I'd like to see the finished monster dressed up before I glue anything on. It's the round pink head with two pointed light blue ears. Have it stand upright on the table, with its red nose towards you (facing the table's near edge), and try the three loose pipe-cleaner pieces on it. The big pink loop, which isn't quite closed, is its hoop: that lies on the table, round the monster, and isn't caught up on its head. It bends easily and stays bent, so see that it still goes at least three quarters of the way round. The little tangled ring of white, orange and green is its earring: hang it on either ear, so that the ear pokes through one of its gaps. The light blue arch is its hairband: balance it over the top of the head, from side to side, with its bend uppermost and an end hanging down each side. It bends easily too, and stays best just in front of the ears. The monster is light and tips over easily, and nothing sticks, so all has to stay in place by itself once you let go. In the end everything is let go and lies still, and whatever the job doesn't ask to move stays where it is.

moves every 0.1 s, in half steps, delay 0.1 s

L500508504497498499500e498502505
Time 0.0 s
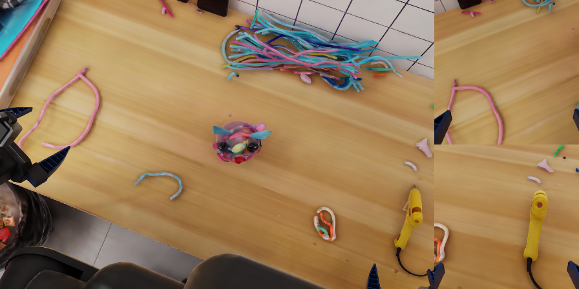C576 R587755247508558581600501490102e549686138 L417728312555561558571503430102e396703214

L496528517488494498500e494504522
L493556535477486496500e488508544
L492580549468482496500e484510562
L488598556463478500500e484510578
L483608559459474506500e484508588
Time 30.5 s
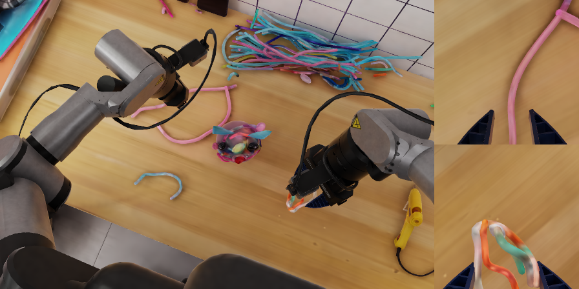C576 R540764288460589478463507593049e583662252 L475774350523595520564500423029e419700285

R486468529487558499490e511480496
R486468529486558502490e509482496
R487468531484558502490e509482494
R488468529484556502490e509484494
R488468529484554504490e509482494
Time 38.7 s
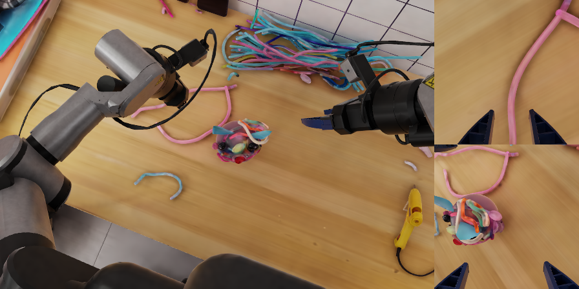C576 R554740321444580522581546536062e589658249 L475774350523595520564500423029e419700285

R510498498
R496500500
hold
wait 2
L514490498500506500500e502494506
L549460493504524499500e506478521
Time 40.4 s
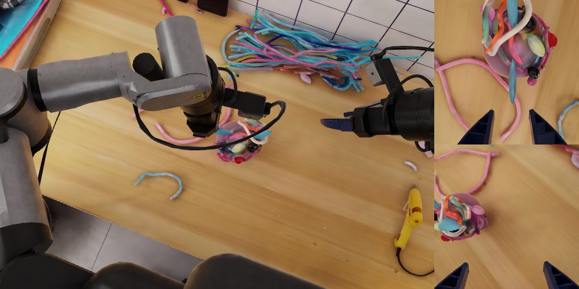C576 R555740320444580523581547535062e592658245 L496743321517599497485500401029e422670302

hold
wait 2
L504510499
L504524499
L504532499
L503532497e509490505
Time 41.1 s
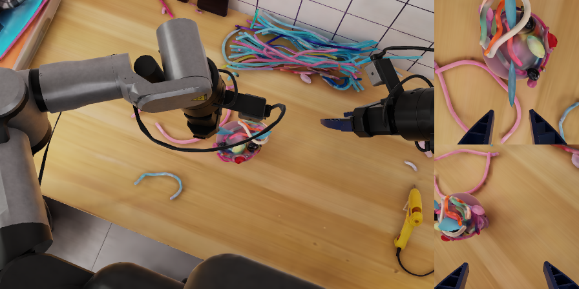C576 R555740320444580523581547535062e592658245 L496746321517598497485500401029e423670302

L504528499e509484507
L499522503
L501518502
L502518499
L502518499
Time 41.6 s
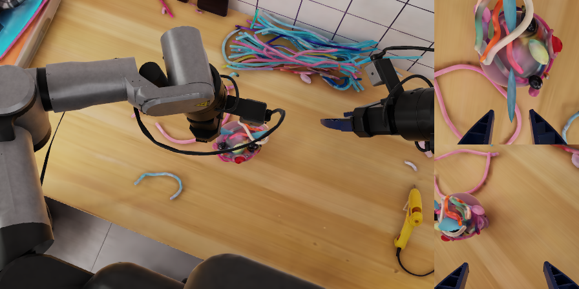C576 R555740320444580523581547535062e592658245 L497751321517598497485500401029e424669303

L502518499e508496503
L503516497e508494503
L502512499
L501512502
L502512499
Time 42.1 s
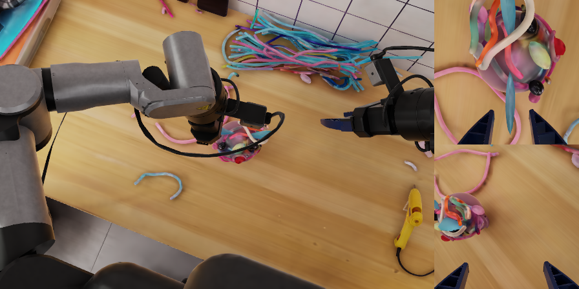C576 R555740320444580523581547535062e592658245 L497755321517598497485500401029e425670303

L501512497
L501512497
L502510499
L500510500
L499510498
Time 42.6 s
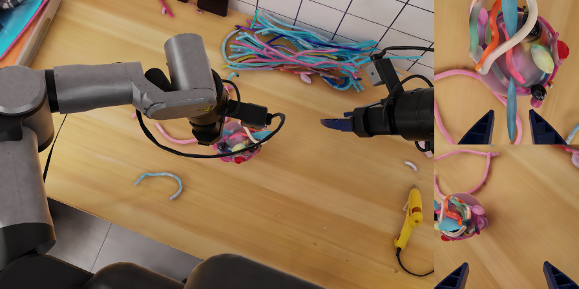C576 R555740320444580523581547535062e592658245 L498757321517598497485500401029e426671303

L501512497
L501512497
L501510497
L499510498e505496502
L502510499
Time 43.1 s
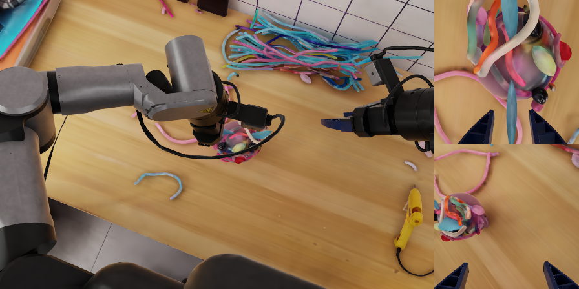C576 R555740320444580523581547535062e592658245 L498759320517598497485500401029e427671303

L501508502
L503504501
L501504497
hold
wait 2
L502502499501502502470
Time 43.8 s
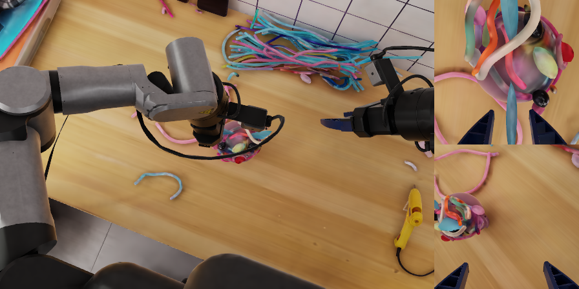C576 R555740320444580523581547535062e592658245 L498760321517599497485500401023e427671303

L501502497500502500470
L500500500500500500484
L501498502500500500493
L500498500500500500494
L500500500500500500494
L500488500
L500476500
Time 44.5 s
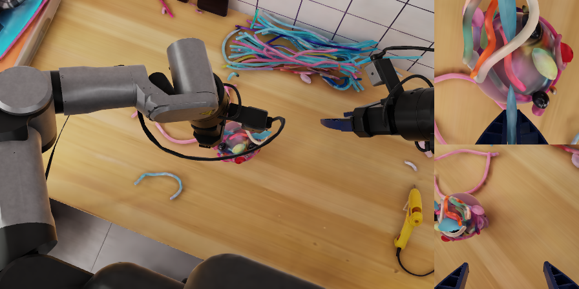C576 R555740320444580523581547535062e592658245 L498760320516599497484500401006e427670303

L501468502
L503466501
L503466501
L503468501
L501468502
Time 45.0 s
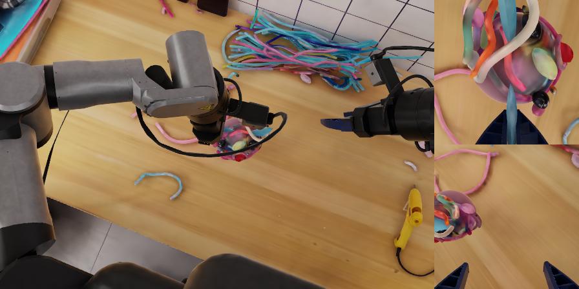C576 R555740320444580523581547535062e592658245 L498752320517599497484500401006e426667304

L502480499
L503492501
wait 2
L499498503e500498500
L493500509501504502494e500498500
L485502521501508502494e500498500
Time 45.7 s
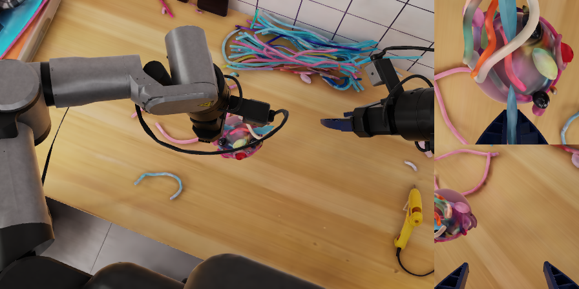C576 R555740320444580523581547535062e592658245 L498750321516599497483500401006e426666304

L476502531499510503494e498496501
L470502538500512504494e498496501
L466502544500516504494e498496501
L462502545499518503494e498496501
L461500548500518500494e496494500
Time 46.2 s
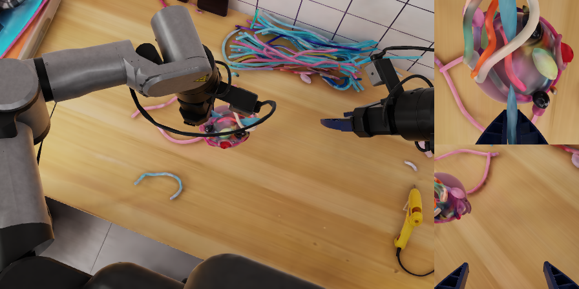C576 R555740320444580523581547535062e592658245 L490751330513599494468499405006e426665304

L457498548500518500494e496494500
L459496547500516500494e498494501
L459494542499516498494e498494501
L462494539499516498494e498496501
L465494536499512498494e498496501
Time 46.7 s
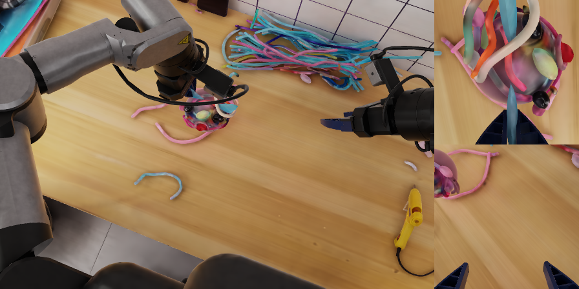C576 R555740320444580523581547535062e592658245 L480750341513599491452499412006e425664304

L474494528501510497494e498496501
L482496520501508497494e498496501
L487496512e498498501
L494498507e500500500
hold
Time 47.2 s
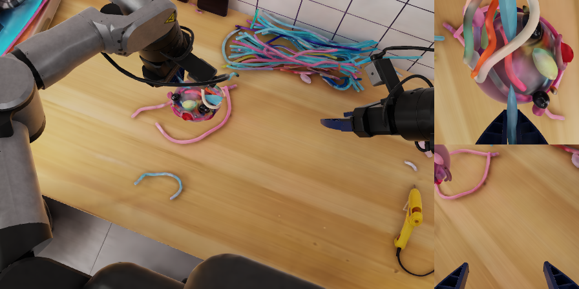C576 R555740320444580523581547535062e592658245 L476749345514599491447500415006e425664304

hold
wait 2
L498510501
L498518501
L499522498
L501520497
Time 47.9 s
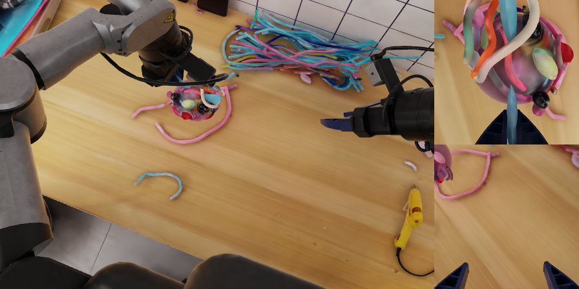C576 R555740320444580523581547535062e592658245 L476751346514599491448500415006e425664304

L501518497
L501516497
L499516498
L500514500
L500514500e505496502
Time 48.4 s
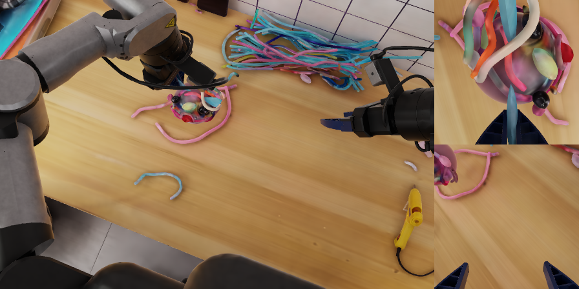C576 R555740320444580523581547535062e592658245 L476755345514599491448500415006e426666304

L500512500e505494502
L500508500
L503506501
L504506499
L502508499
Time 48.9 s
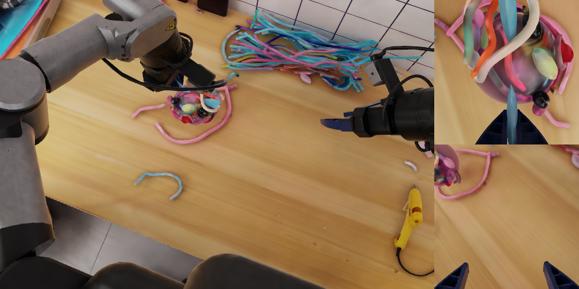C576 R555740320444580523581547535062e592658245 L475757345514599491448500415006e427666304

L501510497
L501510497
L501510497
L502510499
L500510500
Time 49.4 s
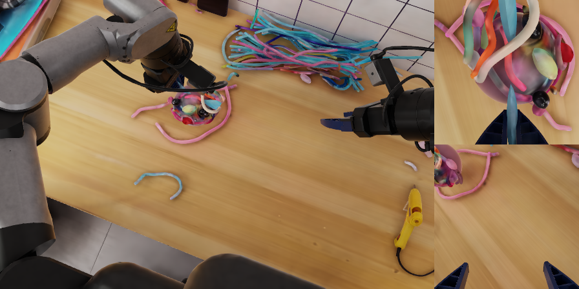C576 R555740320444580523581547535062e592658245 L476758345514599491448500415006e427667304

L500510500
L499510498
L501506497
L501504497
hold
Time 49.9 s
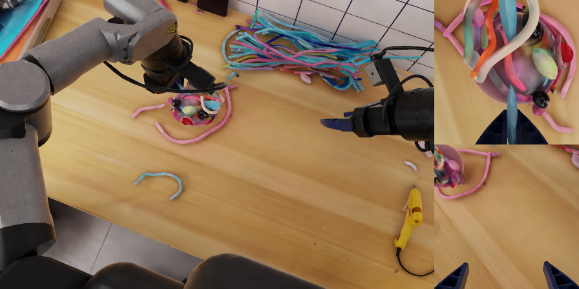C576 R555740320444580523581547535062e592658245 L476760345514599491447500415009e427668304

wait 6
L500500500500502500524
L500500500500502500524
L500500500500500500518
hold
hold
hold
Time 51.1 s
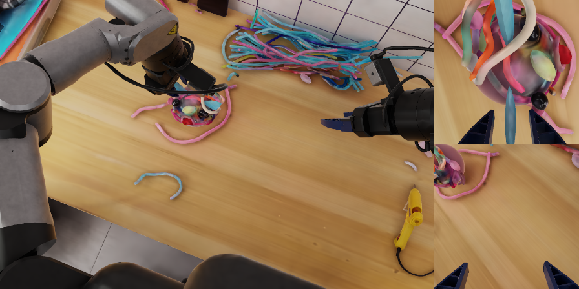C576 R555740320444580523581547535062e592658245 L476760345514599491447500415029e427667304

hold
L498488501
L498476501
L501466502
L503464503
L503472503
L503472503
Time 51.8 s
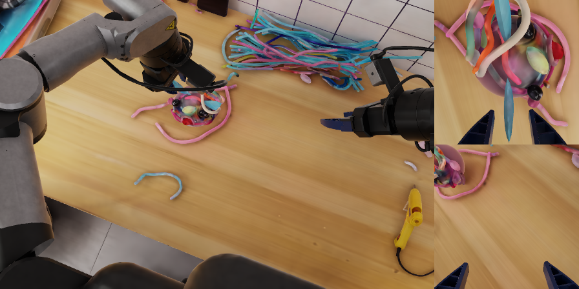C576 R555740320444580523581547535062e592658245 L475754345514599491447500415029e426664304

L503468501
L503464501
L503466501
L503472501
L501482502
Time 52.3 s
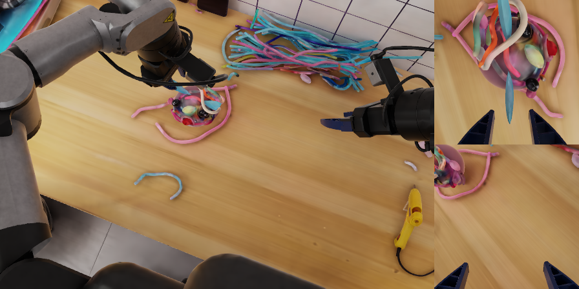C576 R555740320444580523581547535062e592658245 L475747345514599491447500415029e424661304

L501492502e501486502
L503496501
L501496502
L499496503
L501496502
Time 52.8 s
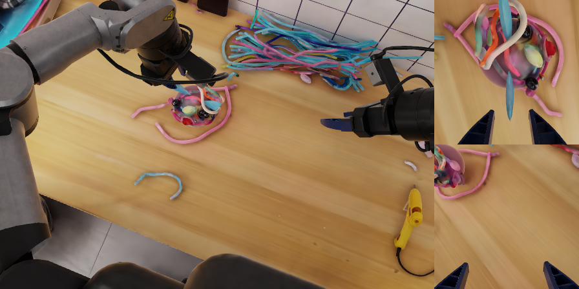C576 R555740320444580523581547535062e592658245 L476747345514599491447500415029e424660304

hold
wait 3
L501504491e493504499
L501510471497494499500e475514493
L501516450497488497500e455526486
L499512444499484496500e444530479
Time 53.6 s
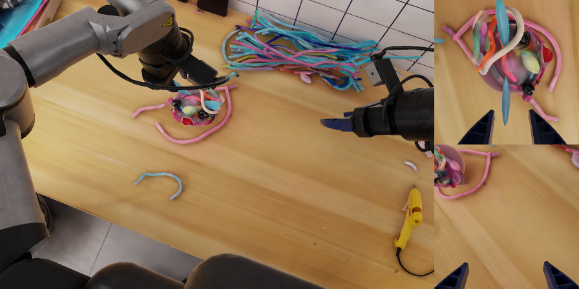C576 R555740320444580523581547535062e592658245 L476748339516598491453500412029e420662302

L499504455503486497500e448526478
L498498473503490497500e464518485
L497500488e484508492
L497502497
hold
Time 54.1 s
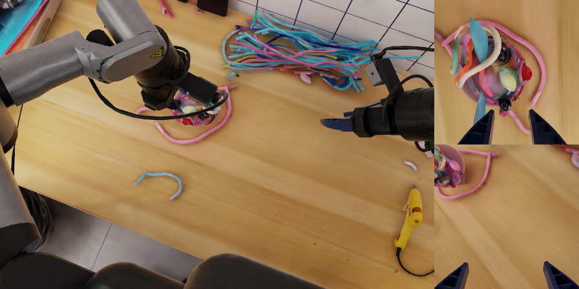C576 R555740320444580523581547535062e592658245 L477748334519598494458502409029e412666299

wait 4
L495510493e495506498
L490530474498502501500e485520491
L483556447496504501500e475538480
L478574425496504500500e463552467
L478578408494504496500e455556458
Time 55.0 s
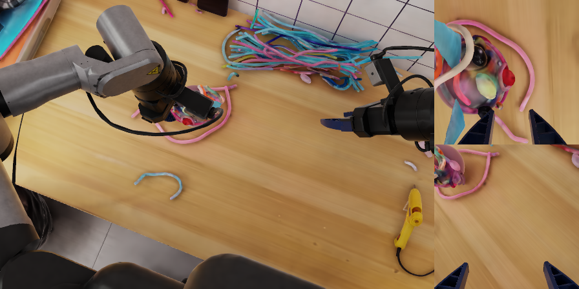C576 R555740320444580523581547535062e592658245 L473757325518598492456501410029e408671295

L477572401494502496500e449554449
L478560403496500495500e452550446
L484544414497500493500e455540447
L488530432497500493500e465528456
L492516460e478516472
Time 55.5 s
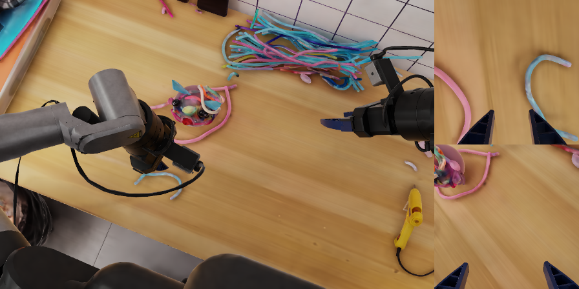C576 R555740320444580523581547535062e592658245 L469771304523597489455501411029e398682285

L498506484e491506489
hold
hold
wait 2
L504510499502500499493
L506522498502500499493
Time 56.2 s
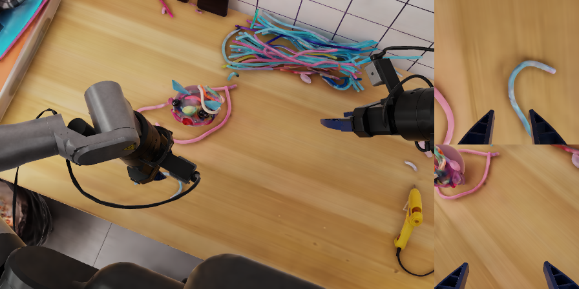C576 R555740320444580523581547535062e592658245 L469773302523597490455502410025e397684282

L506526493497500499495
L505526496
L505522496
L505520496
L503516497
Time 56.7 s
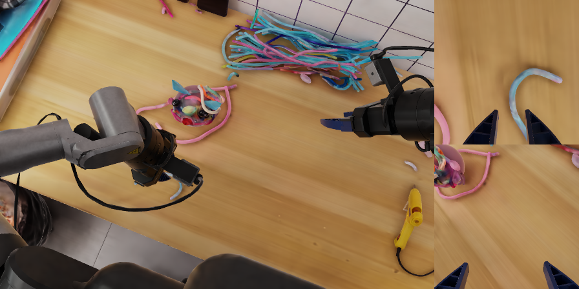C576 R555740320444580523581547535062e592658245 L470778301524597489456501410022e398687282

L501516497
L501516497
L501514497
L504512499
L504512499
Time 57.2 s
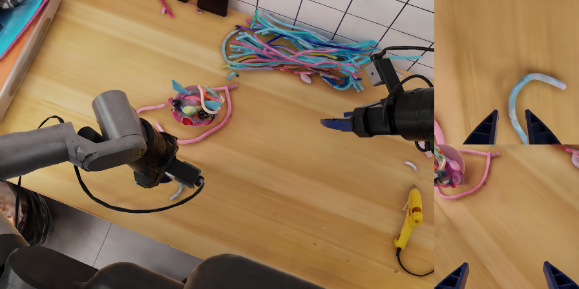C576 R555740320444580523581547535062e592658245 L471781301524597489456501410022e399689281

L504512499
L502510499
L501510497
L501510497
L501510497
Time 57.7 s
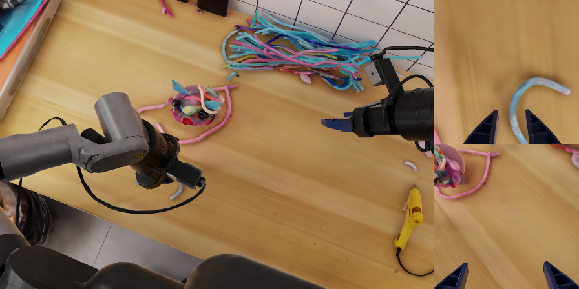C576 R555740320444580523581547535062e592658245 L471783301524597489456501410022e400691281

L502508499
L501508497
L501508497
L501510497
L502510499
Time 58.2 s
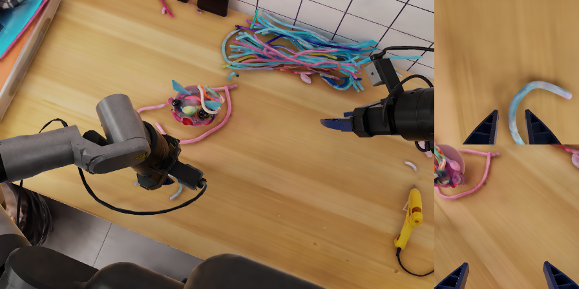C576 R555740320444580523581547535062e592658245 L472784300524597489456501410022e401691281

L502510499
L500508500
L499506498
hold
hold
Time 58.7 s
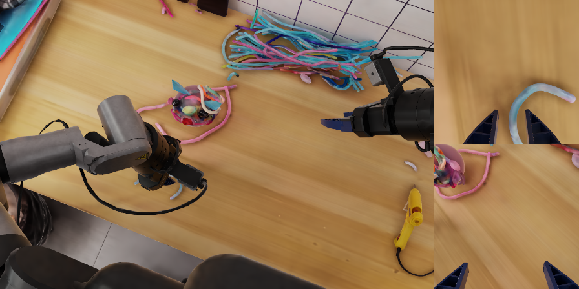C576 R555740320444580523581547535062e592658245 L472786300524597489456501410022e401692281

hold
hold
L500500500499502498478
L500500500499502498478
L500500500498498501490
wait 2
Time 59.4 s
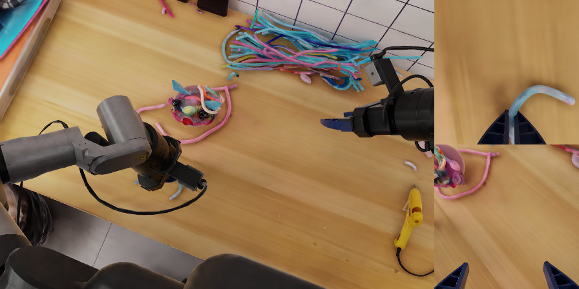C576 R555740320444580523581547535062e592658245 L472786300524596489456500410004e401692281

hold
L500488500
L500476500
L501468504
L501466504
L501468502
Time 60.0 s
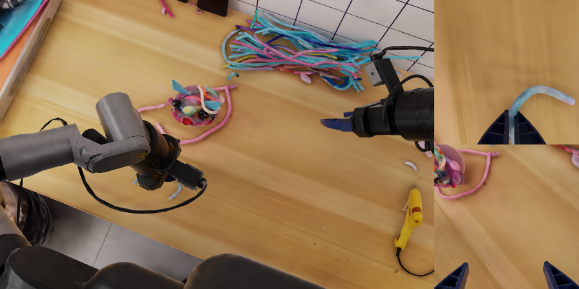C576 R555740320444580523581547535062e592658245 L472781300524596488456500410004e400690282

L501480502
L501492502
hold
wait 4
L504500500503502497497e497502497
L514504498507502491497e491510484
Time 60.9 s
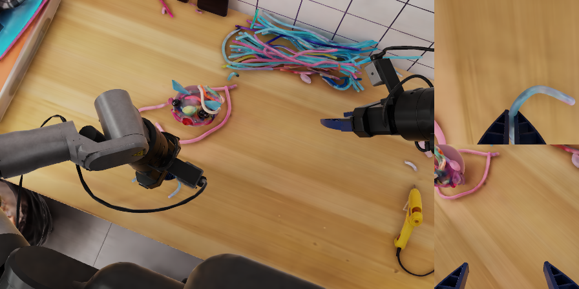C576 R555740320444580523581547535062e592658245 L472778300525596489455501411004e398690280

L525506497513504484497e482520466
L534506493518504475497e475530450
L541496494526504468497e468532431
L536484498532502468497e463530418
L530468505536500466497e463526407
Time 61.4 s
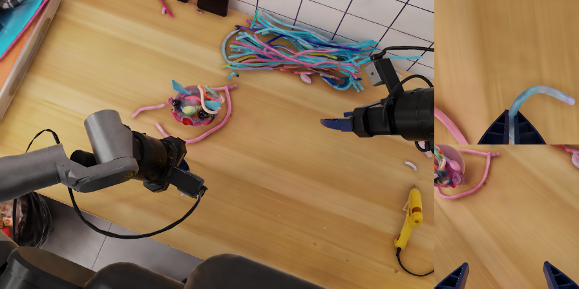C576 R555740320444580523581547535062e592658245 L481777302545589508456530416004e393694268

L518454512541500468497e461518399
L500440517545498473497e464508394
L485430517546496479497e466498395
L474426515545496484497e470488400
L470428510543498489497e476482408
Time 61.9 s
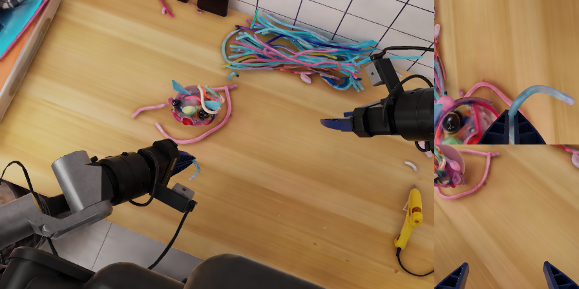C576 R555740320444580523581547535062e592658245 L481758308564563543468573440004e384695244

L468438506535498495497e483480425
L473452502525498498497e490482444
L483472500517498500497e494488464
L493492499506500500497e498496484
hold
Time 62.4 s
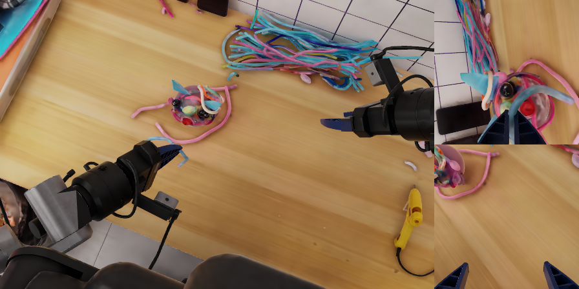C576 R555740320444580523581547535062e592658245 L477749309565554553469583453004e381692232

hold
hold
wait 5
L504500511
L511502522
L515500526
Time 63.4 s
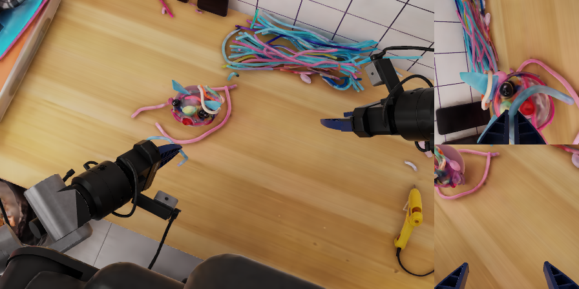C576 R555740320444580523581547535062e592658245 L477750311565554554469583453004e382694233

L515500526500498500497e517524515
L516502528e519526514
L516500530
L514500529
L515500526500498500497
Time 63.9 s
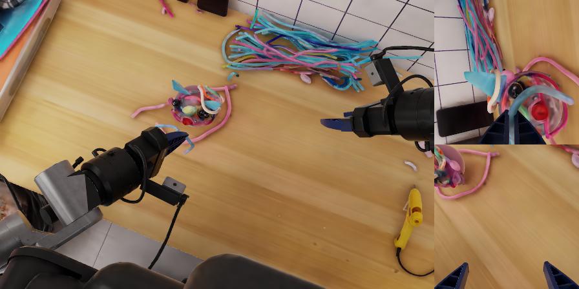C576 R555740320444580523581547535062e592658245 L480750317564554554469583453004e385698238

L515502526
L515500526
L516500528
L515500526
L514500524499498498497
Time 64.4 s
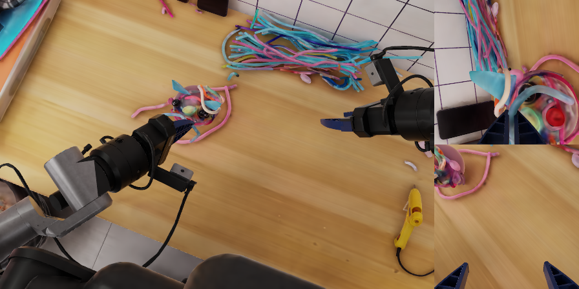C576 R555740320444580523581547535062e592658245 L483751324563555555470583453004e388701244

L513502523
L511500517
L508504514
L507508512
L509510511
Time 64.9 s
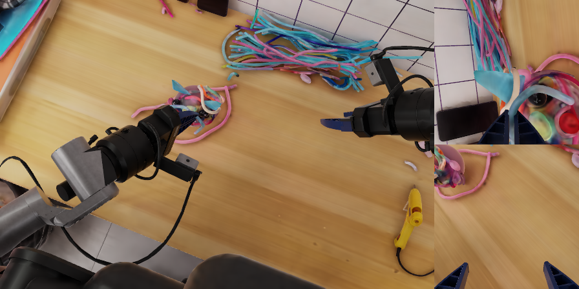C576 R555740320444580523581547535062e592658245 L485753328563555555470583452004e391703247

L508508510
L506506510
L506504510
L506504509
L507504506
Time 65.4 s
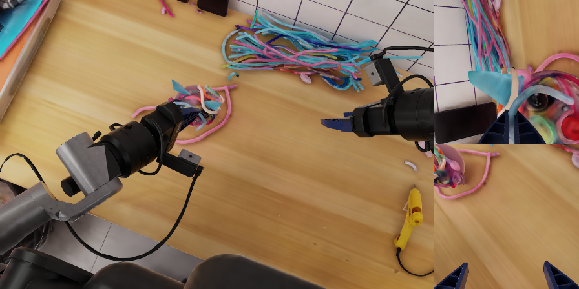C576 R555740320444580523581547535062e592658245 L486755330563555555470583452004e392704250

L507504506
L507504506
L505504507
L505502507
L505502507
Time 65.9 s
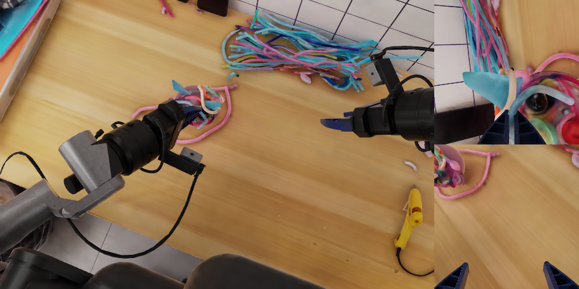C576 R555740320444580523581547535062e592658245 L487756332563555555470583452004e393705251

L504502505
L504502505
L507502506
L507502506
L506502504
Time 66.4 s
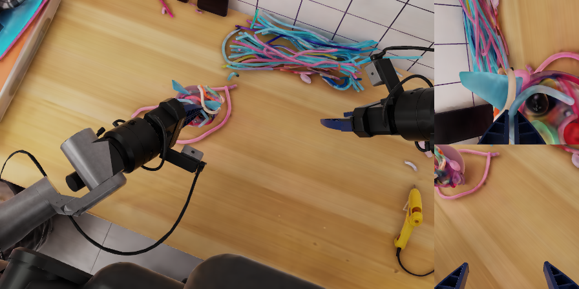C576 R555740320444580523581547535062e592658245 L487757333563555555470583452004e394705252

L504504505
L504502505
L503498503
L504496500
L504498500
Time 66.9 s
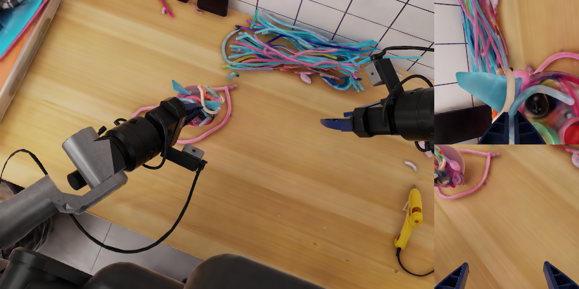C576 R555740320444580523581547535062e592658245 L488758334563555555471583452004e395706252

L503498501
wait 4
L503500501
L503498501
L500500500501498502518
L499500498500498500518
L501498497499500498513
